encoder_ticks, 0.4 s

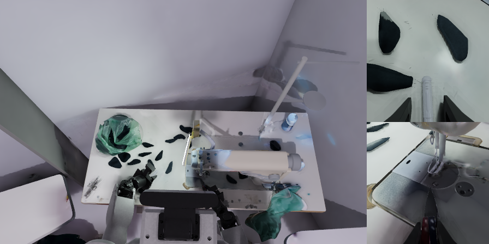R joints 38 -15 10 115 -2 -11 13, 348 -109 12, 78 45 -43, 47 -88 -5, 16. L joints -24 11 -1 -114 -22 33 48, 409 158 14, 52 -49 -71, -68 -73 0, 33. Camera 26 -19 1409, 44 2 -90, 3 -100 -1
2475,1883,2164,3356,2025,1923,2199,16,1773,2170,2042,755,1797,2421,2589,33

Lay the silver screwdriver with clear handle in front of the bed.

2475,1883,2164,3356,2025,1923,2199,0,1774,2171,2041,755,1798,2422,2588,0
